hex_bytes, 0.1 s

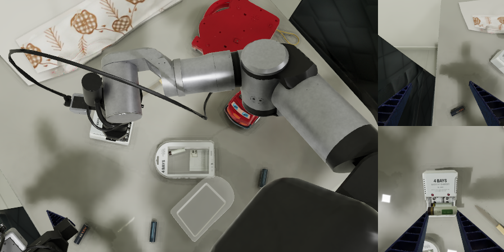R -176 999 300, -25 97 4, 14 -1 99, 50. L -332 891 36, -53 59 61, 76 3 64, 103. Camera 1081, 0 96 28, 100 0 0

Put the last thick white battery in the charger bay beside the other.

7F97FC848800800800A13800800800800800800000
